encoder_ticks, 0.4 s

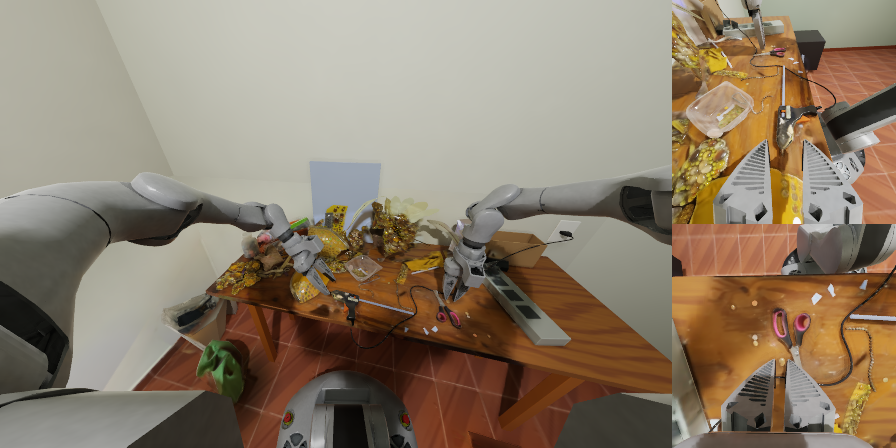R joints 28 -56 -126 -71 -28 55 42, 355 -389 32, -1 0 -100, 26 96 0, 19. L joints -21 30 133 -57 -60 -19 -61, 387 66 59, -17 -58 -80, -96 28 0, 59. Base. Camera -121 26 623, 87 2 -50, 1 -100 -1
2368,1408,613,1240,1734,2672,2523,19,1814,2392,3565,1402,1367,1830,1357,59,0,0,2048

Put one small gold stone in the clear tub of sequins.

2361,1412,616,1245,1730,2672,2518,18,1814,2392,3565,1402,1367,1830,1357,60,0,0,2048
